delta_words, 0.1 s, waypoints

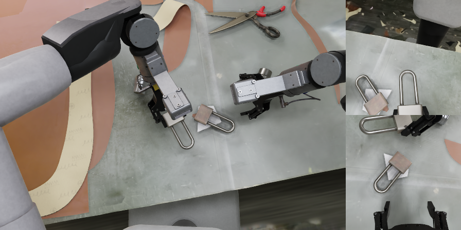R 152 792 235, -49 87 4, -19 -16 97, 69. L -20 794 189, 24 85 -47, -89 0 -46, 47. Camera 867, -3 97 24, 100 3 0

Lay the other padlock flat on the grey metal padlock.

R right 16 up 5 away 17 tipaway 3 ccw 9 tipright 6 open 1 L right 23 up 1 away 14 tipaway 0 close 14
